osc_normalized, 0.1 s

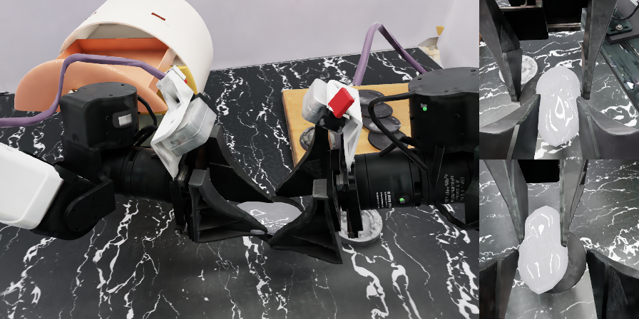R 201 -51 112, 27 93 -27, 96 -28 -1, 69. L 199 -23 119, -27 -96 -9, -96 27 -3, 36. Camera -49 4 433, 73 -3 -68, -10 -99 -6

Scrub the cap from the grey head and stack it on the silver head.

[-0.003, -0.001, -0.004, -0.003, 0.005, 0.000, -0.23, -0.023, -0.087, -0.018, 0.006, 0.001, -0.059, 0.47]
